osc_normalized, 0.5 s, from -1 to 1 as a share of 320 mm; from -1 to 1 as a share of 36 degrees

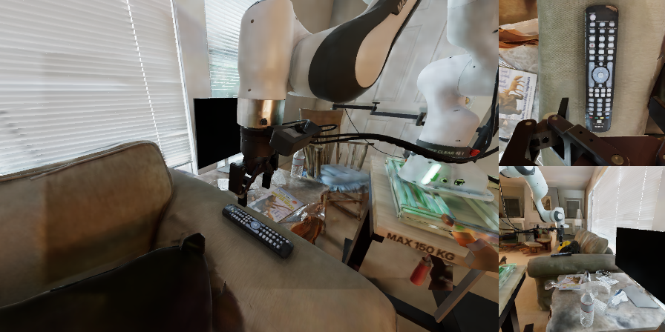R 404 501 255, 3 -1 -100, 10 99 0, 89. Camera 238 787 485, 49 -76 -41, -84 -55 2

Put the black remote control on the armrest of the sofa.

done
